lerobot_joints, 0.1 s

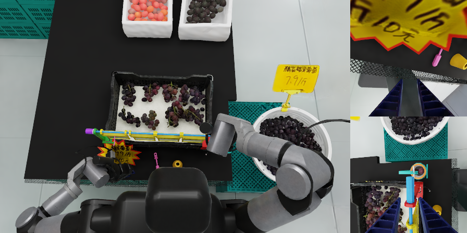R joints 17 -157 -37 -131 -112 55 73, 317 -233 356, 20 -31 -93, -98 2 -22, 33. L joints 8 60 -22 -131 58 64 24, 184 188 90, 9 -38 -92, 44 -81 38, 26. Camera 79 -8 1394, 29 -1 -96, 1 -100 2
{"right_j1.pos": 16.6, "right_j2.pos": -156.9, "right_j3.pos": -36.6, "right_j4.pos": -131.2, "right_j5.pos": -112.5, "right_j6.pos": 55.0, "right_j7.pos": 72.9, "right_grip.pos": 32, "left_j1.pos": 8.1, "left_j2.pos": 60.3, "left_j3.pos": -21.9, "left_j4.pos": -131.0, "left_j5.pos": 57.8, "left_j6.pos": 64.5, "left_j7.pos": 24.3, "left_grip.pos": 25}

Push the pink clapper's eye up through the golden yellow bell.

{"right_j1.pos": 16.6, "right_j2.pos": -157.0, "right_j3.pos": -36.5, "right_j4.pos": -131.2, "right_j5.pos": -112.5, "right_j6.pos": 55.0, "right_j7.pos": 72.9, "right_grip.pos": 33, "left_j1.pos": -10.5, "left_j2.pos": 45.1, "left_j3.pos": -40.4, "left_j4.pos": -131.4, "left_j5.pos": 38.4, "left_j6.pos": 86.1, "left_j7.pos": 13.3, "left_grip.pos": 24}
